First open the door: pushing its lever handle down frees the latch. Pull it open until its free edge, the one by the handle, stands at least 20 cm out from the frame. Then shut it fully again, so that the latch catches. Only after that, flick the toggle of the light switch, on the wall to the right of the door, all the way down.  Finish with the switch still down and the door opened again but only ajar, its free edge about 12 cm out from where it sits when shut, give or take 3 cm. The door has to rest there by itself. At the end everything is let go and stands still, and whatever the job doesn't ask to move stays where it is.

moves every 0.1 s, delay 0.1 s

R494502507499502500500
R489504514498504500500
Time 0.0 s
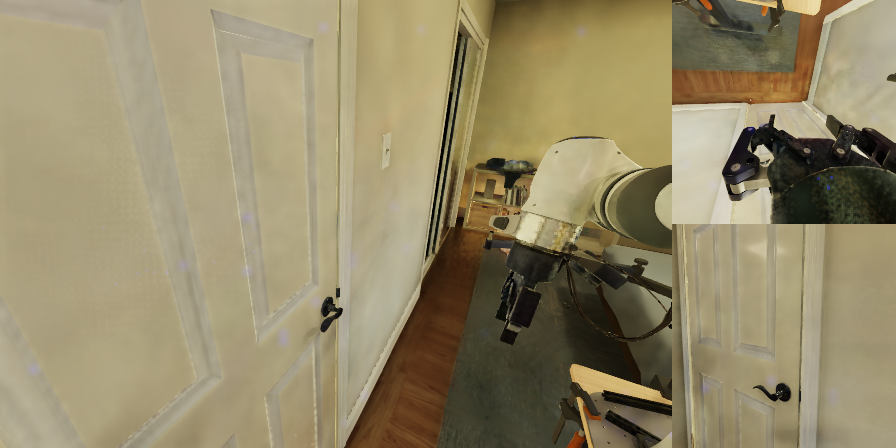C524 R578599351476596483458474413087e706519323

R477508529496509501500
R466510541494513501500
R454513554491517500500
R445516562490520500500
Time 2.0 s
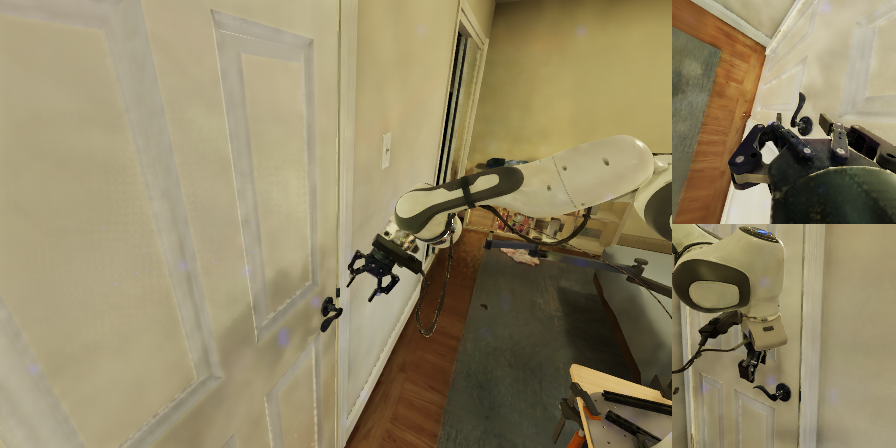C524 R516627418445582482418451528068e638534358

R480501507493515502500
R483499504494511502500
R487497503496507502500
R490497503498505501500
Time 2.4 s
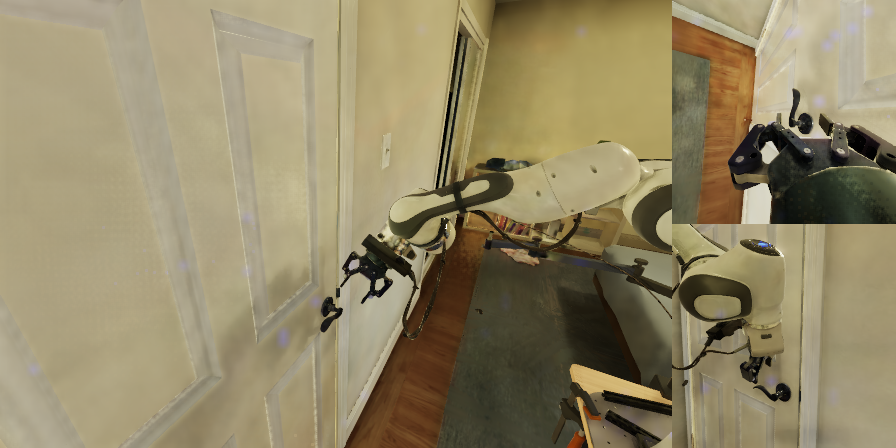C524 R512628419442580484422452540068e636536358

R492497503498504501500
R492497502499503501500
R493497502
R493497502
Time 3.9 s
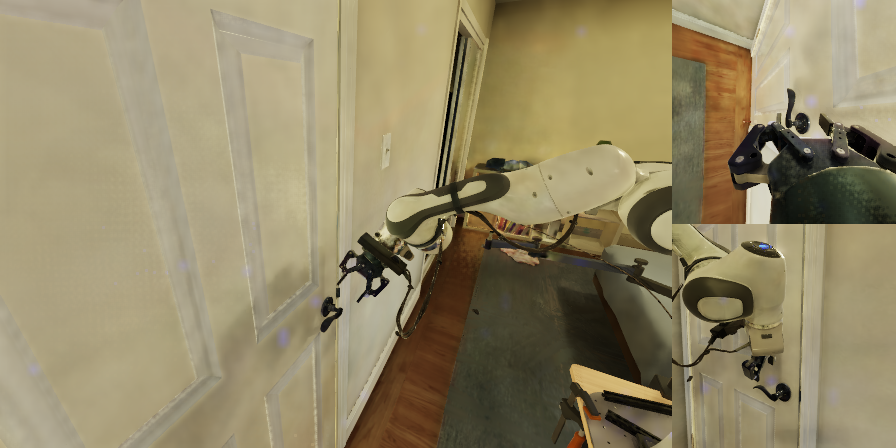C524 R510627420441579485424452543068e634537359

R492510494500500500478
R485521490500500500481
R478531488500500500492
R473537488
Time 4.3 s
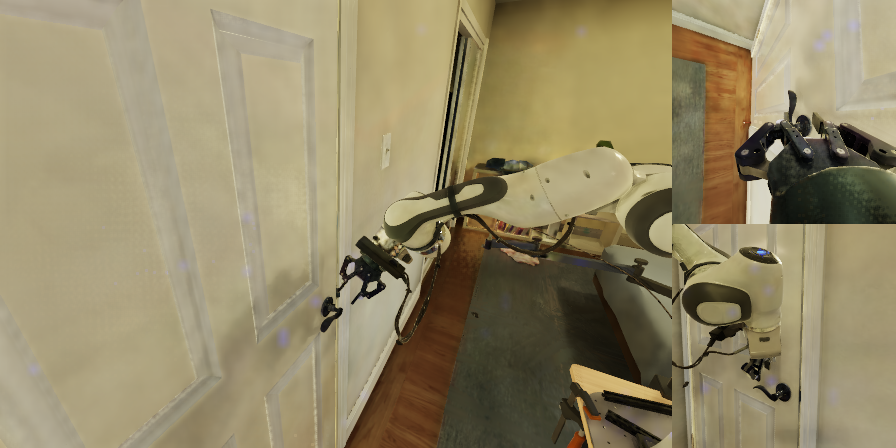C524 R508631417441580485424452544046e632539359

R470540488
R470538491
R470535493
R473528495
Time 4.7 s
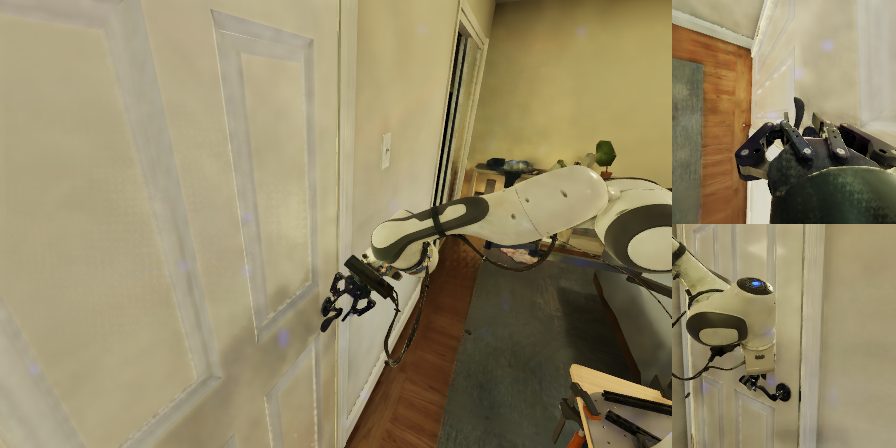C524 R500643413442580485423453543046e626546359

R476523497
R480517499
R484512500
R488506500
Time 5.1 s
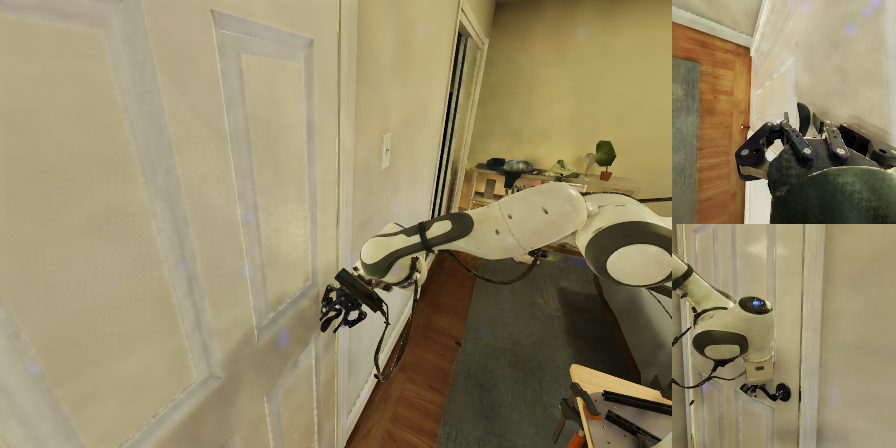C524 R495650412442580485423452543046e621551360

R492502501
R494499500
R496499500
R497499500
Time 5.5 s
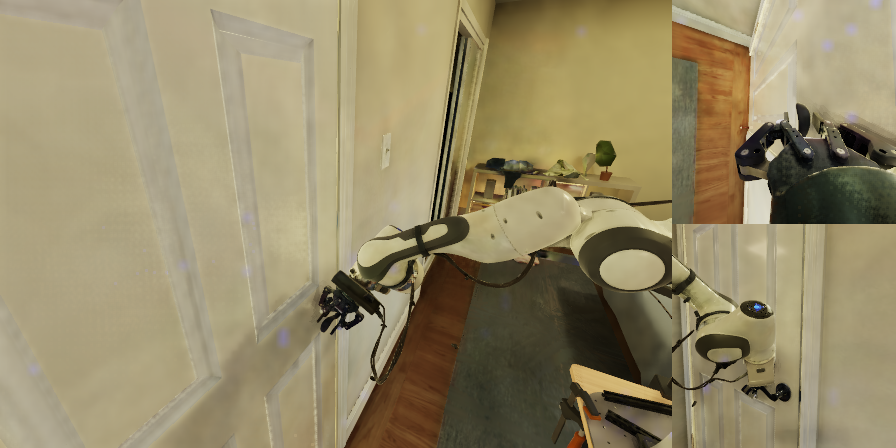C524 R494651412442580485423452543046e620553360

R497500499
R498500499
hold
hold
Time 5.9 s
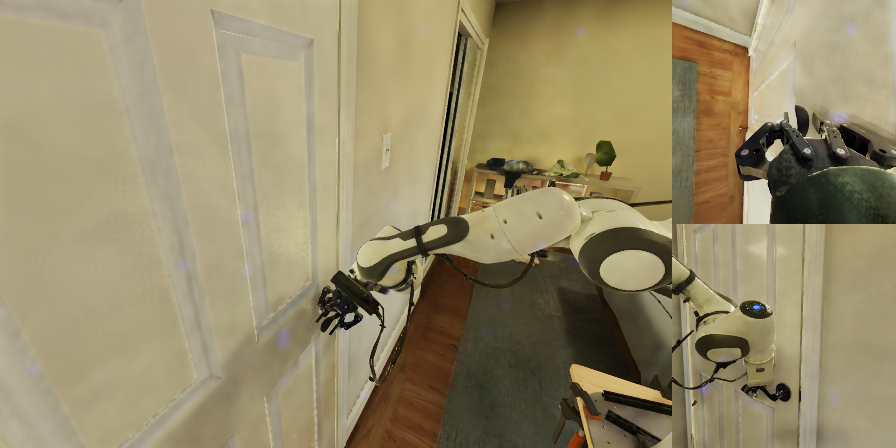C524 R493651412441580485424452543046e620553361

R500499502
R501499502
hold
hold
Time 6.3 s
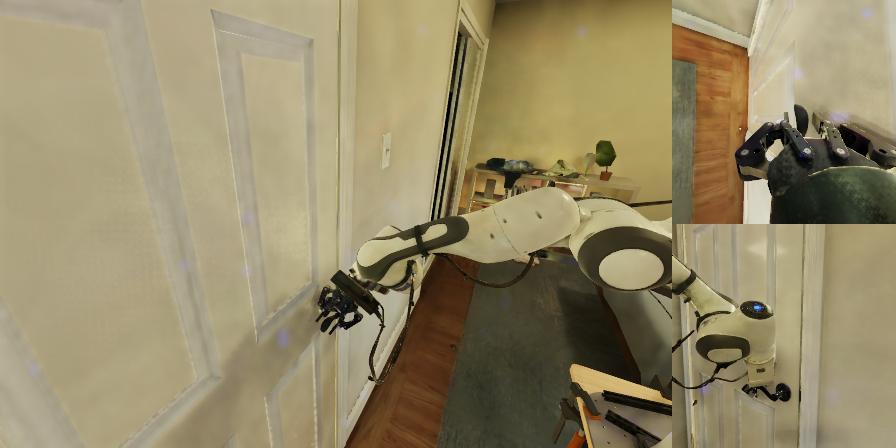C524 R493651412441579485424452544046e620554361

hold
hold
R500500499500499500460
R500500499500499500460
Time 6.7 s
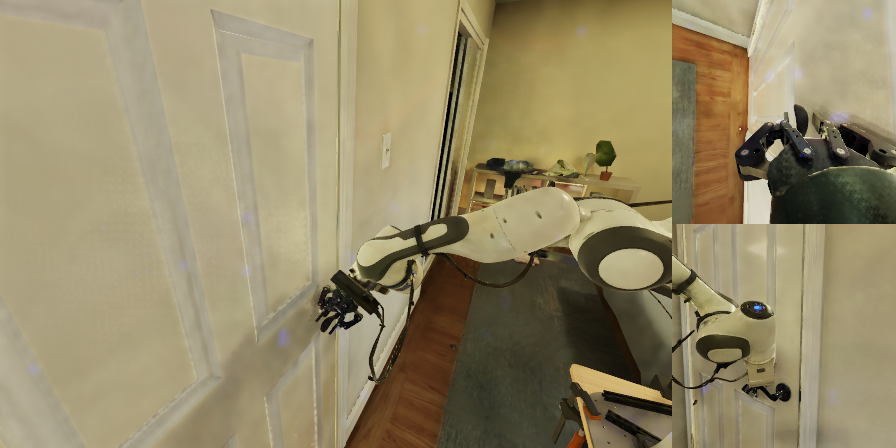C524 R493651412441579485424452544043e620554361

R501500500500499500460
R501500500500499500468
R500500500500499500478
R501500500500499500478
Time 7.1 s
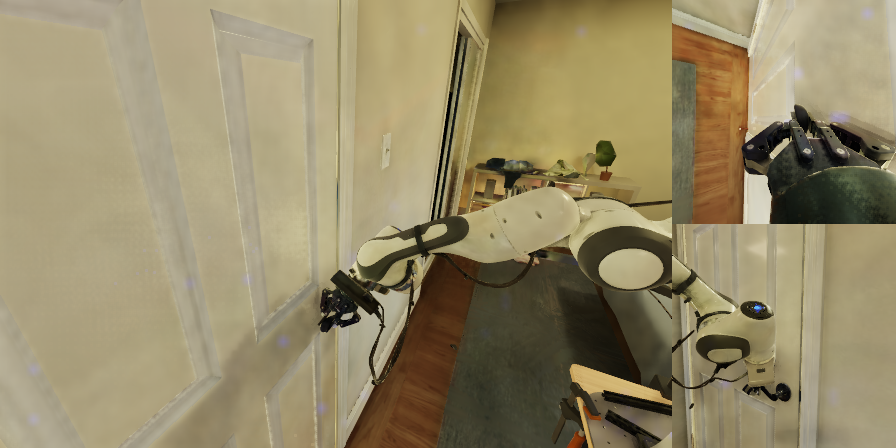C524 R493651412441579485424452544022e620554361

R501500500500499500478
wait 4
R501502500503499498490
R501504500505499497490
R501510501512500493490
R501516502518500489490
R502523504526502485490
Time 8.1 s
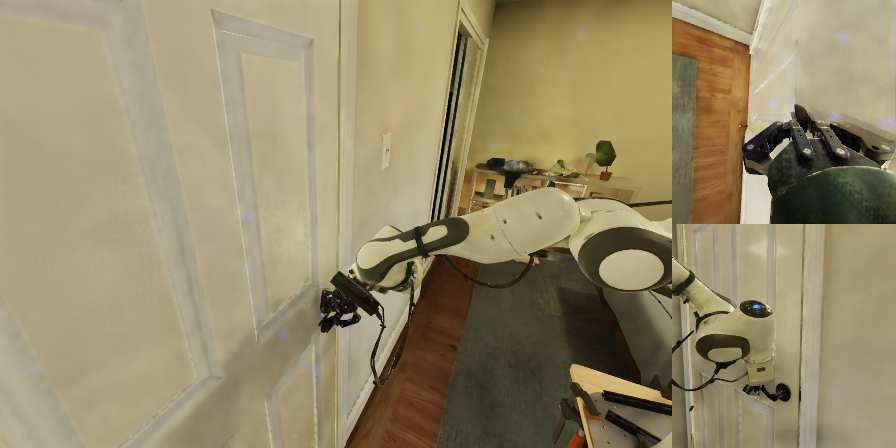C524 R493652412444582489421452538022e619554358

R503527507532503482490
R506530510536503480490
R508531513538503480490
R510529516538503480490
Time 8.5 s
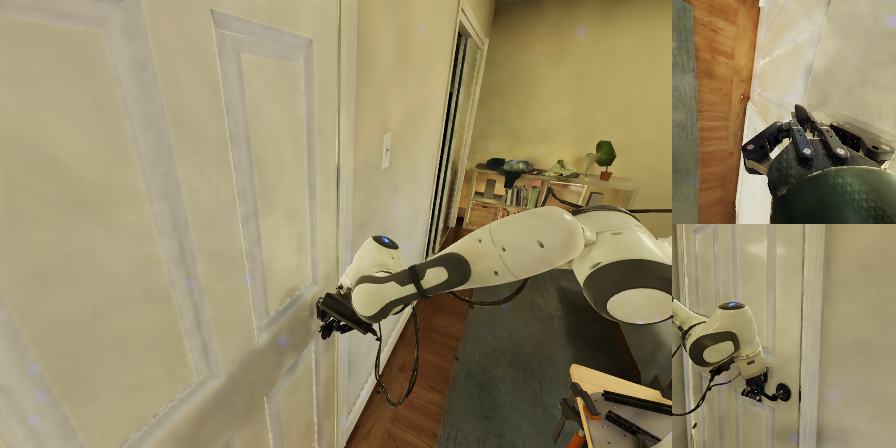C524 R494659414461590518412458523022e612559346

R511527518537502481490
R510523520534502483490
R509520520531502485490
R511516516524503488490
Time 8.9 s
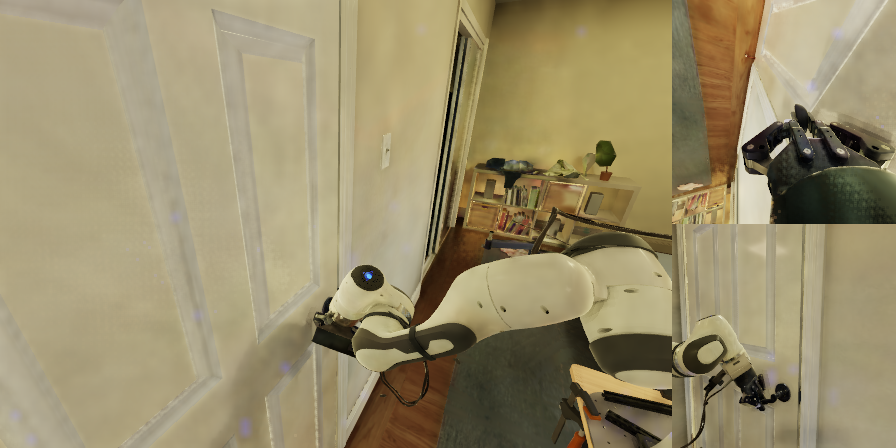C524 R497665418477585547406469510022e607568332

R513513511518504491490
R522510500511506495490
R530508490506508497490
R544506478503511499490
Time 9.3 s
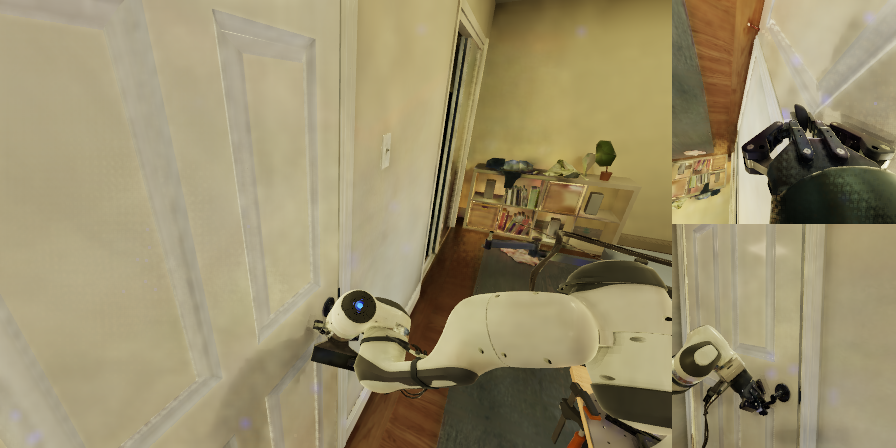C524 R500666420483579559404474507022e605574323

R555506469502513499490
R565506458501515500490
R572506450499516500490
R575505444498516501490
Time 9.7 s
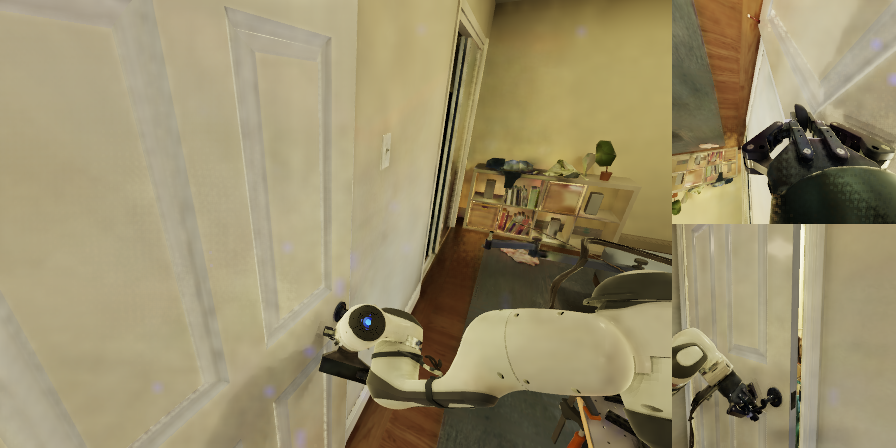C524 R511666412490576564404475515022e608572312

R576505440497516501490
R572505440497516501490
R568505441497515501490
R558505447497513501490
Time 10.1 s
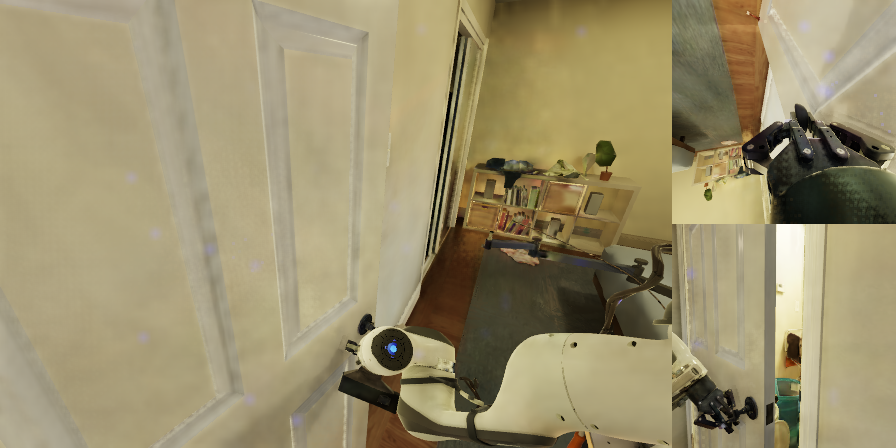C524 R528667398498576565407475526022e616566297

R550505453497512502490
R538504464496509502490
R529504473496507502490
R521504483496506502490
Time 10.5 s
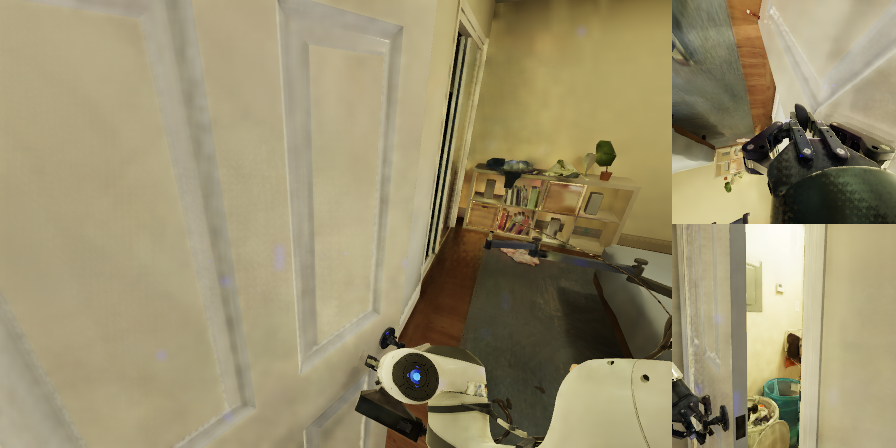C524 R538667387503576565409475533022e623563288

R515504489496505502490
R513504493497504502490
R512504493497504502490
R512505493497504502490
R512505493497504502490
R512504493497504502490
R512504493497504502490
R510504495496503503490
R507503496494503504490
R499502501491501507490
R491500506488500510490
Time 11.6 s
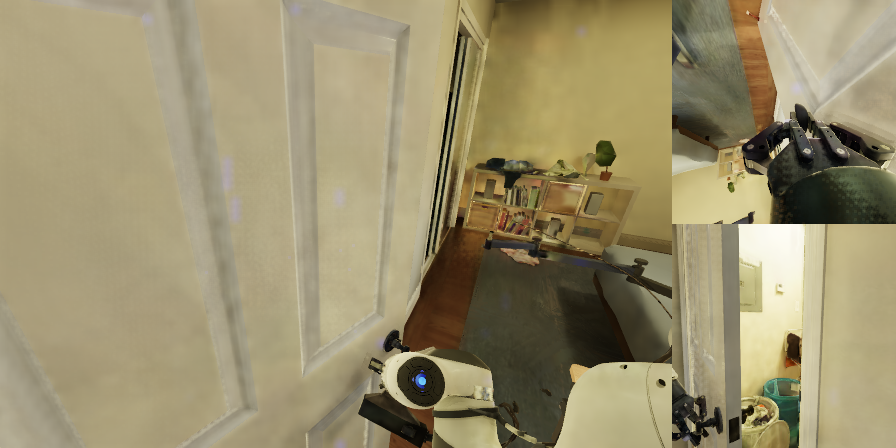C524 R539666386503577564410474534022e624561289

R480498513484497514490
R471496518481496517490
R463493523477494520490
R458490524475493521490
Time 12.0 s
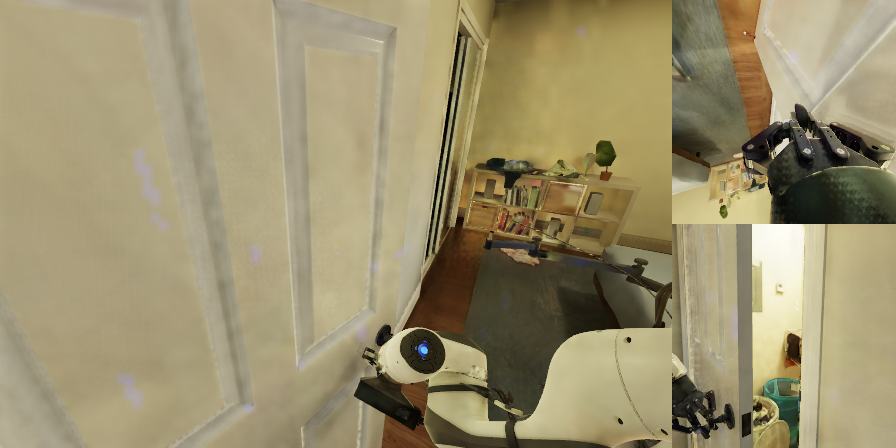C524 R530665392489583554411467533022e622555301

R454487525472492522490
R452484524471492522490
R452481523471492521490
R452479522472492520490
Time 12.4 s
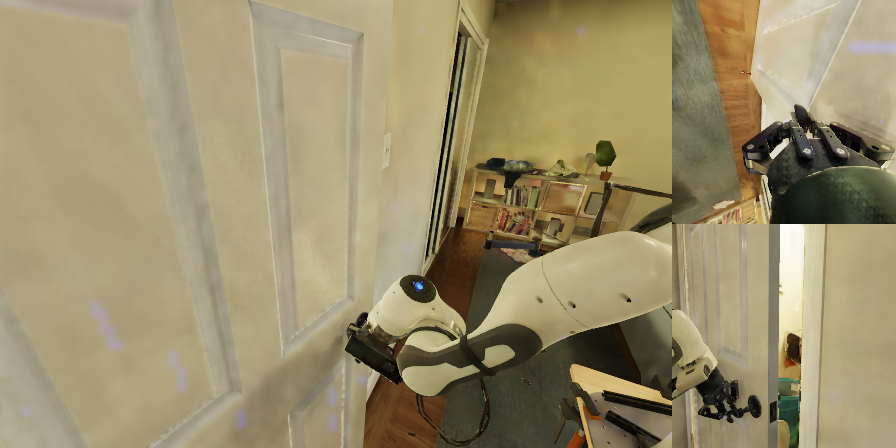C524 R514661401466590528416458535022e620547328

R455479522474492518490
R457480522476492516490
R461482521478493514490
R464484520481494513490
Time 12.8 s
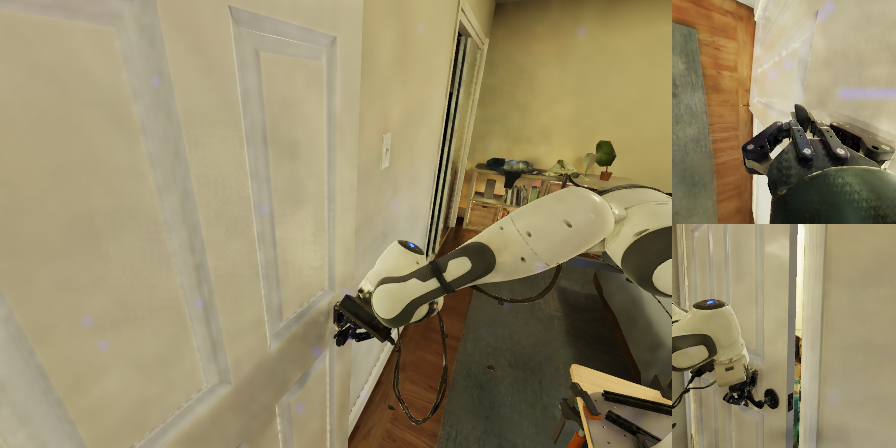C524 R502654407450586500421454540022e622547352

R469489518486495510490
R473492515489497508490
R478495513493498505490
R481497511496498504490
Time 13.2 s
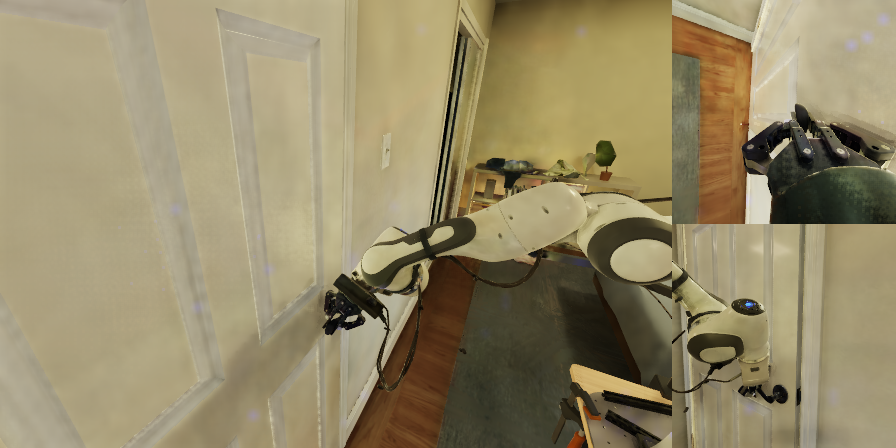C524 R495651411443581486423453542022e622551361

R484499509498499502490
R485500508
R487501507500499501490
R488500507
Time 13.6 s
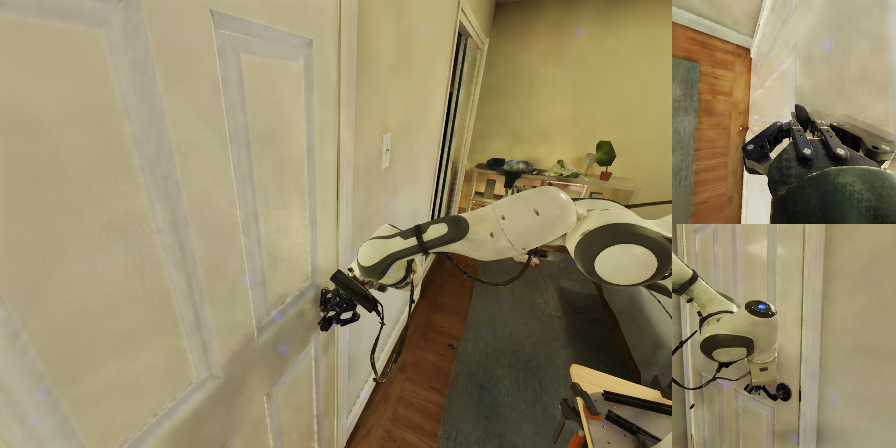C524 R493651412442580483422453542022e621555364

R487500507
R487500508
R489500507
R491500505502502501490
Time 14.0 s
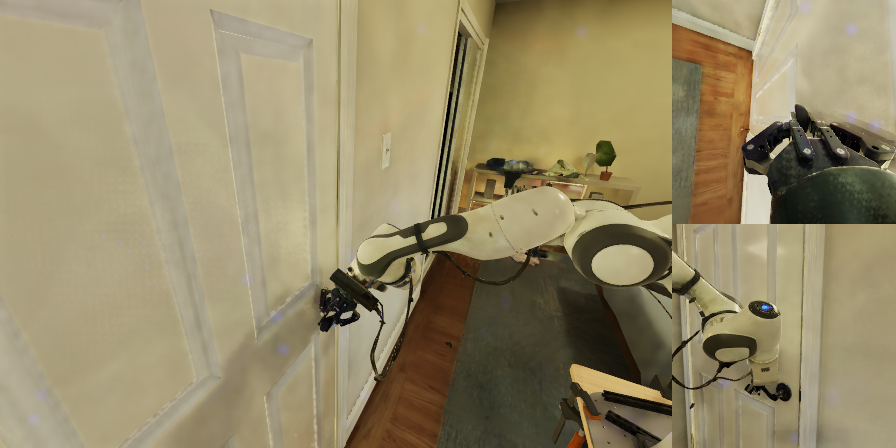C524 R493651412443580481422454541022e621555364

R497500502502503501490
R503500498502505501490
R509500494502506501490
R515499491502507501490
R517499489502506501490
R519499488501506500490
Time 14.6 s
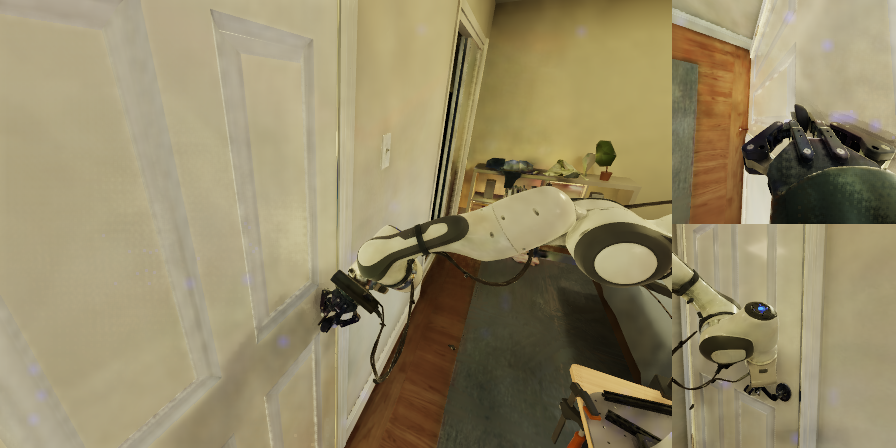C524 R493651412441579484424452543022e621554364

R516498489501505499490
R516499489500503498490
R516500489500503498490
R516500489499502498490
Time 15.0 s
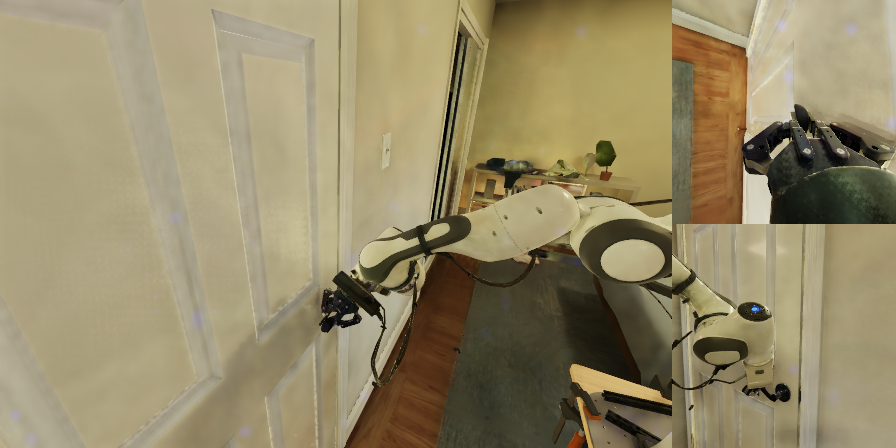C524 R494651412440578486425450544022e622553363

R516500489499502498490
R516500489499502498490
R516500489499502498490
R516500489500502498490
R507500494500500498524
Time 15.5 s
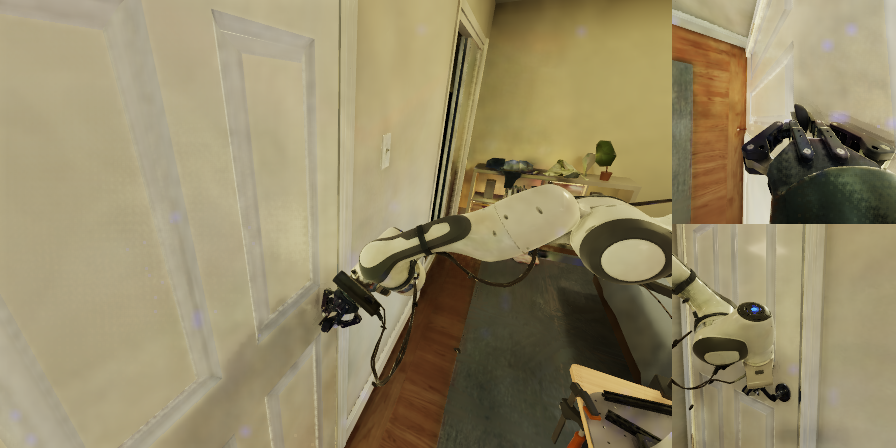C524 R494651412439578486426450544022e622553363

R499500500500498498524
R502496501500498498524
R505491503500499498515
R515481508500500498506
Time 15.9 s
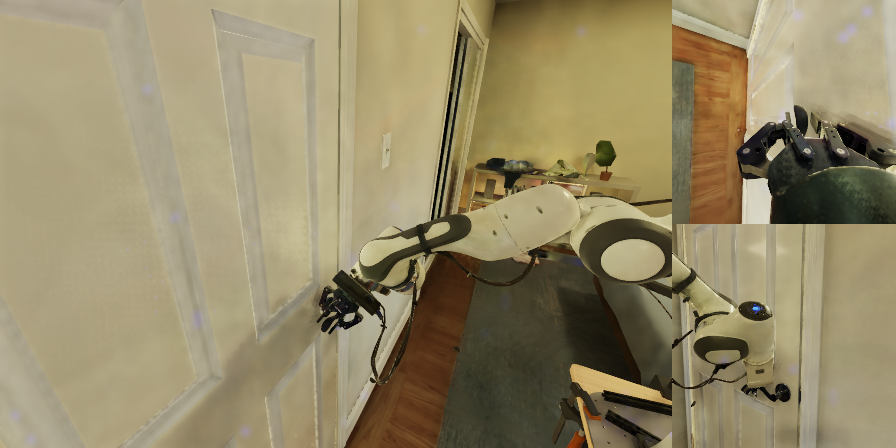C524 R493650412440578485425450543043e622552363

R524471510
R536457517503501500500
R547447522505503503500
R556438529508504506500
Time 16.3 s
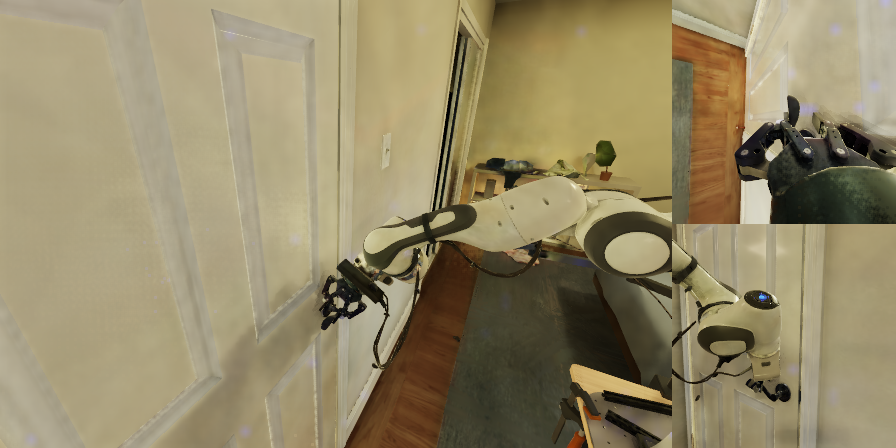C524 R498641419438577487426448543046e627547364

R562433534510506509500
R565434537511507510500
R565437537512508510500
R563441538512508510500
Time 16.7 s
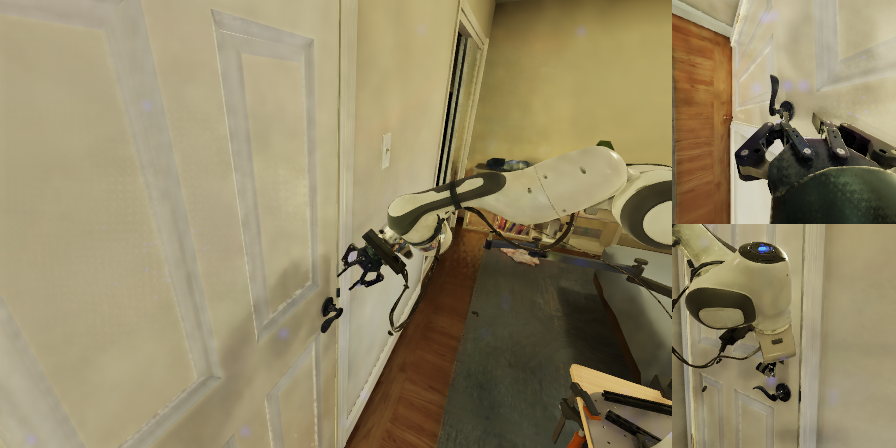C524 R512620434429570498435435540046e639536362

R560443539511508509500
R557445542511508509500
R555446545511507509500
R553447548510507509500
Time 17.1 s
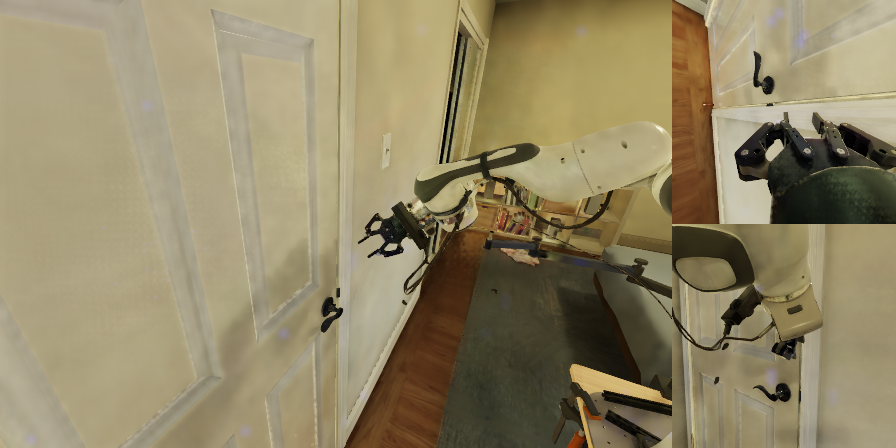C524 R527601450421561510446424536046e650528360

R551448550510507509500
R549448551509507510500
R545447552509506510500
R541446555509506511500
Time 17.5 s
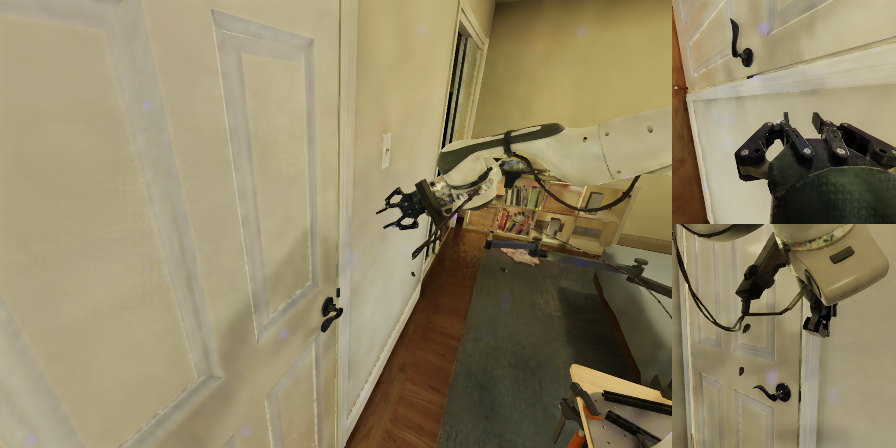C524 R541584468417550523457415530046e657525360

R538446558510506511500
R535447561510506512500
R532447563511506512500
R528449568511507513500
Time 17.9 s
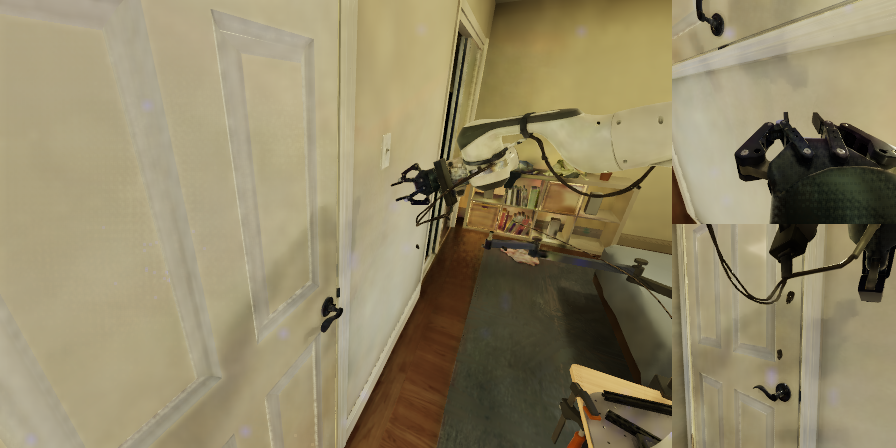C524 R553566487413536533470407522046e660525363

R524451572512507514500
R516457570512507514500
R510462568512507514500
R502471559511507512500
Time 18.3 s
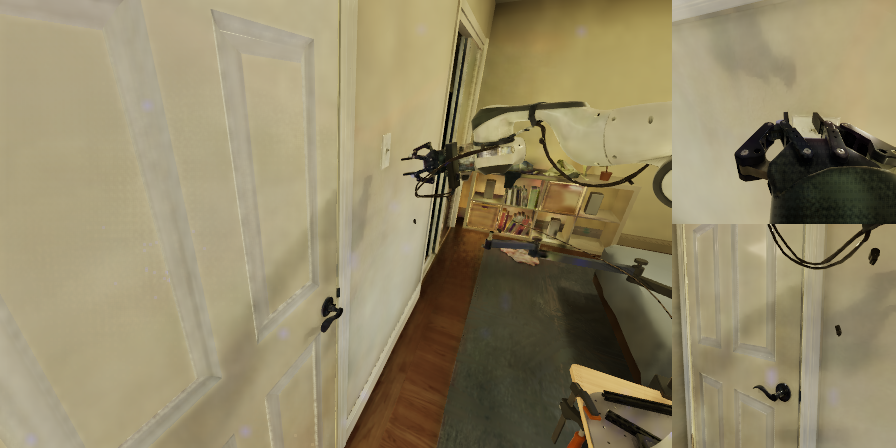C524 R562550506412518543485402511046e660529370

R497477551510507511500
R493485539507505508500
R492490530503503504500
R493495520501502502500
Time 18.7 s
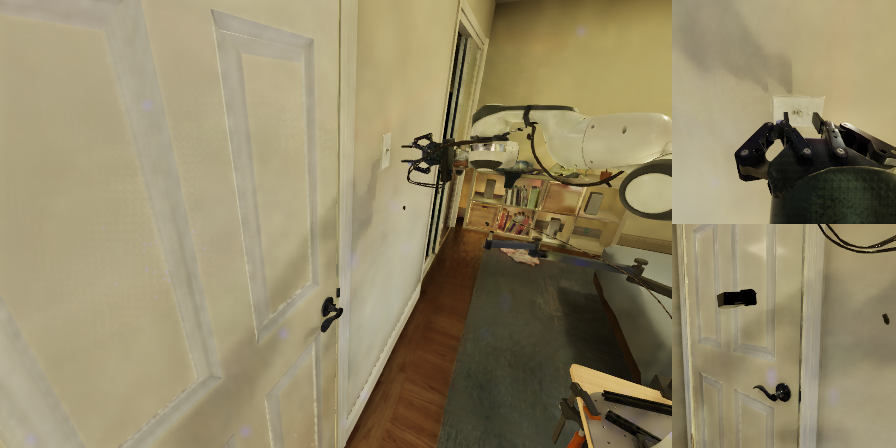C524 R561544518412506548494400502046e657535378

R495498513
R497501509
R498502506
R499503505497502500500
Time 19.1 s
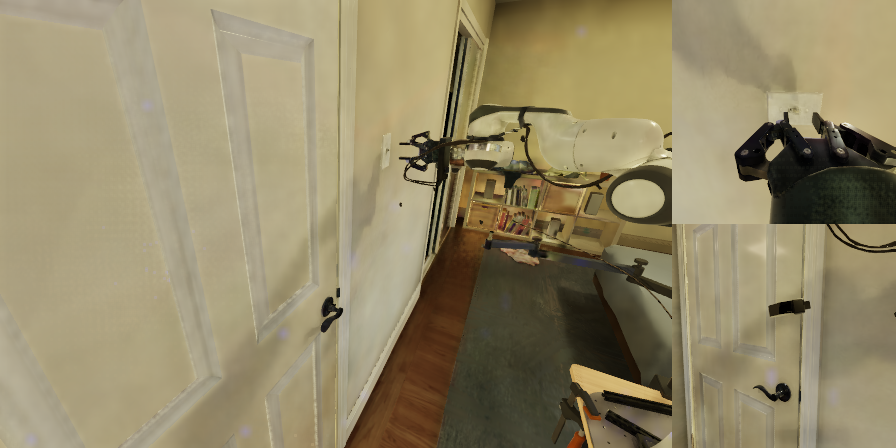C524 R560542520412504548495400500046e656537380

R499504504497502500500
R499504503497502500500
R500504503
R500503502
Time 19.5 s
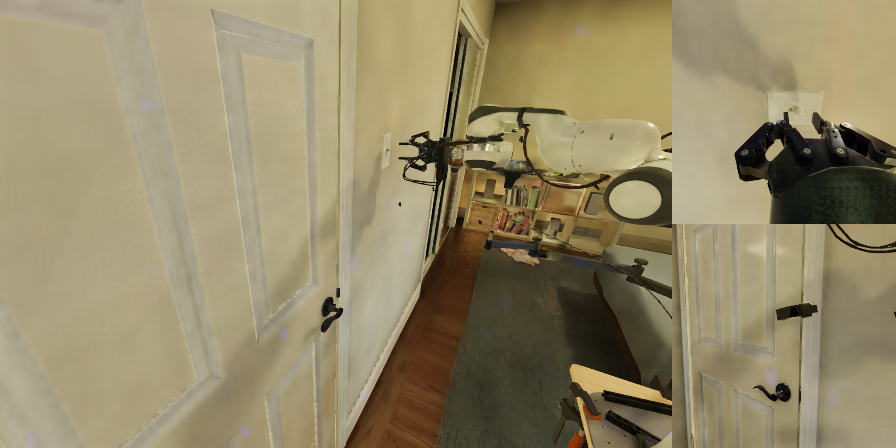C524 R560543521413505548496400502046e655538381

hold
hold
hold
hold
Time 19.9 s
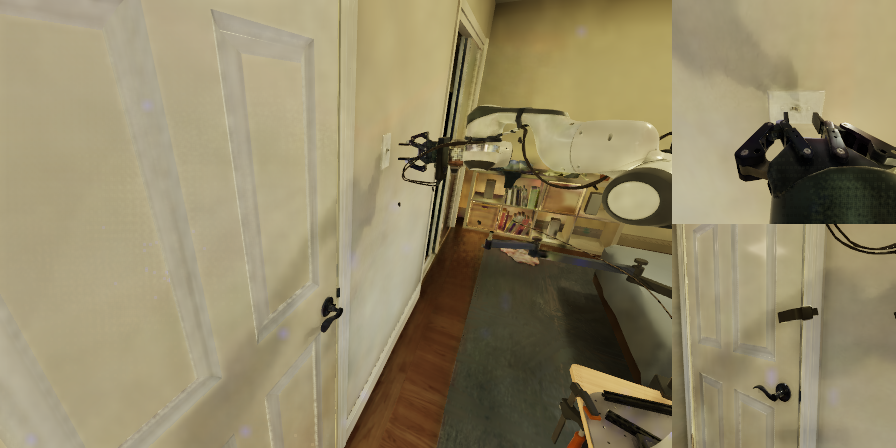C524 R560543521413505549496400503046e655538381

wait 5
R495499502
R490499506
R485498510
R481499514
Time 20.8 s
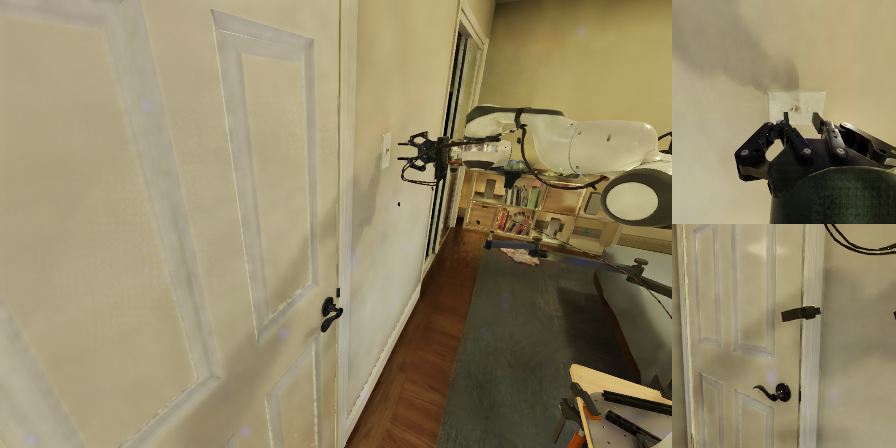C524 R559543522413506549495400503046e654540382

R481500514
R482500514
R486499512
R490498511
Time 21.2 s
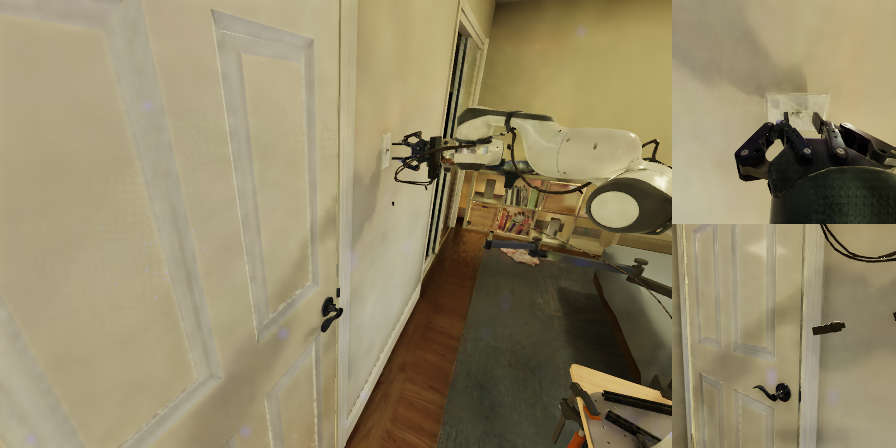C524 R553543524413507549495400504046e651544385

R494498509
R497498507
R498498505
R499498504
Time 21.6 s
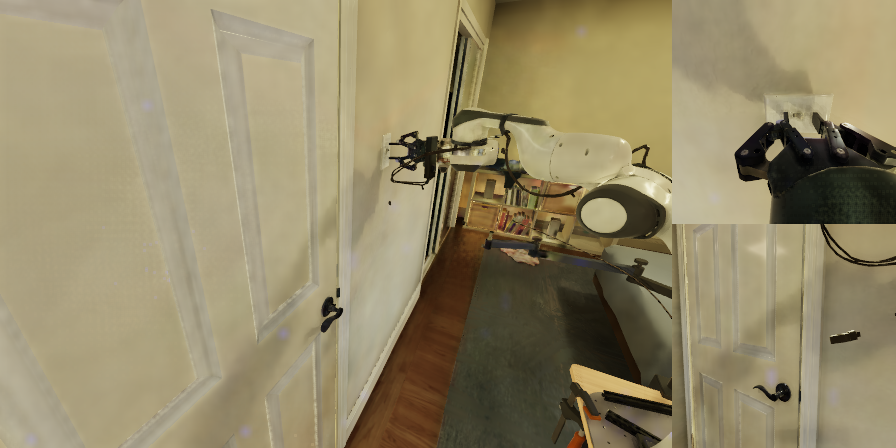C524 R552543526413506549495400503046e649547387

R499498503
R500499502
hold
hold
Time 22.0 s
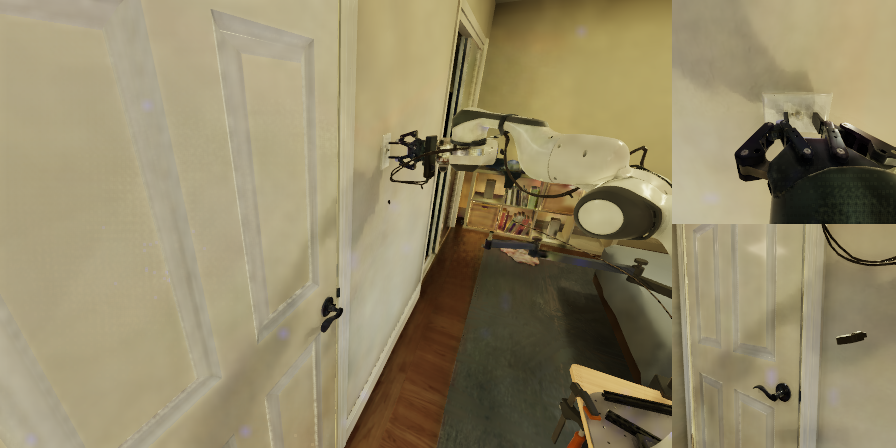C524 R552543527413506549495400503046e649548387

hold
R500503500
R500506500
R500510500
R500513499
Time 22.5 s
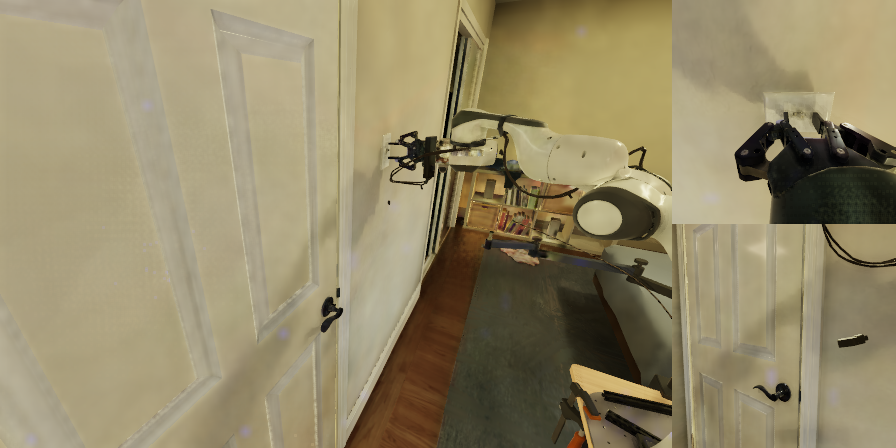C524 R552544527413506549495400503046e649548388

R500515499
R501516498
R501516497
R502515496
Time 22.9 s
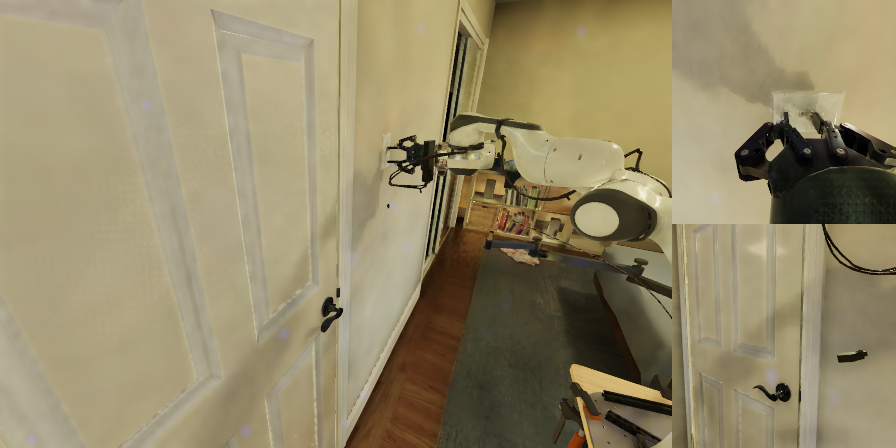C524 R551547528413506550495400504046e648549388

R502517496
R502517496
R502520495
R502522495
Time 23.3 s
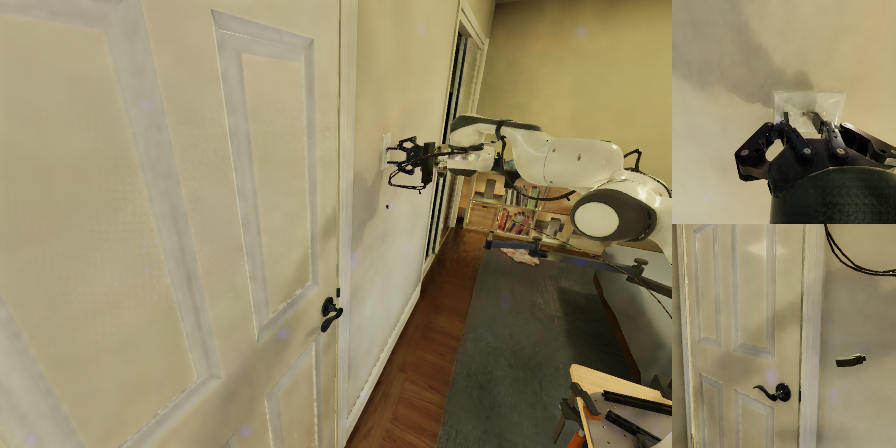C524 R551548528413505550496400503046e648549388

R502523495
R502520495
R502517495
R502517495
